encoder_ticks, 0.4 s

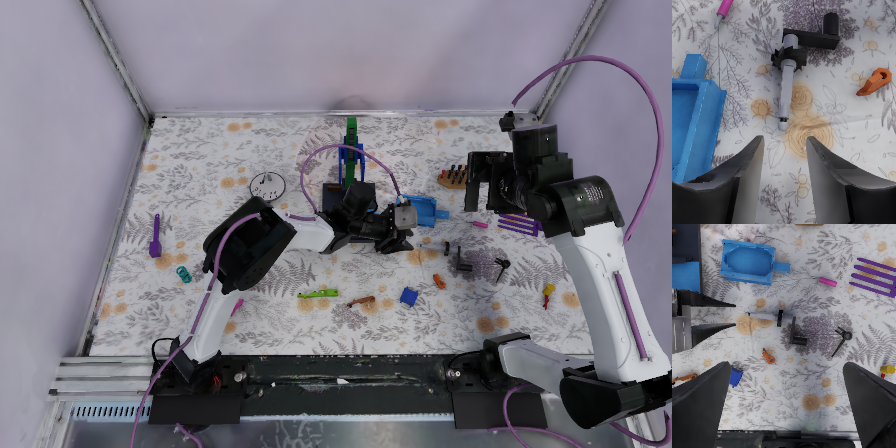R joints 13 64 83 -65 9 9, 257 -266 302, 71 1 -70, 0 -100 -1, 86. L joints -46 126 71 29 41 22, 303 -155 54, -1 -94 -33, -99 5 -10, 33. Camera -192 20 958, 51 0 -86, -1 -100 0
2197,2773,2991,1309,2147,2156,86,1523,3485,2861,2383,2520,2304,33

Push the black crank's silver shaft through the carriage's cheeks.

2197,2773,2991,1309,2147,2156,87,1533,3542,2888,2448,2591,2343,32
